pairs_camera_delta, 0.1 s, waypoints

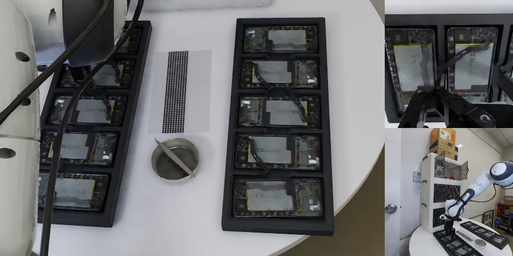R -199 -117 1100, 11 55 83, -12 84 -54, 82. Camera 864, -12 -54 -83

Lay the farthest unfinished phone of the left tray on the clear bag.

position x=+1 y=+5 z=+11 rotation rx=+0.5 ry=+0.2 rz=-0.5 grip=-1
